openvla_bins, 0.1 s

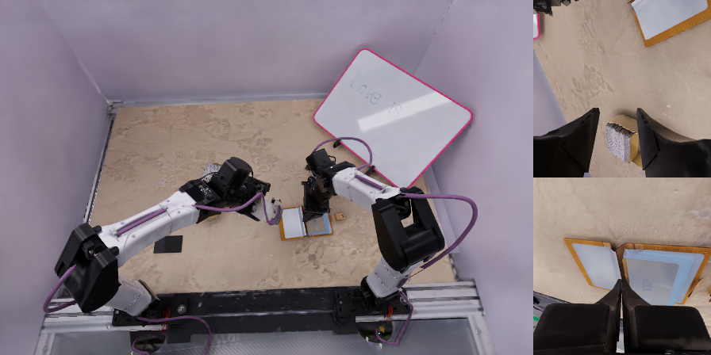R 121 122 965, -27 40 87, 96 15 23, 0. L -37 44 894, 56 7 83, -28 95 11, 50. Camera 938, -2 -47 -88

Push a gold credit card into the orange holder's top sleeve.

128 128 128 128 128 128 0 120 126 130 133 124 132 144
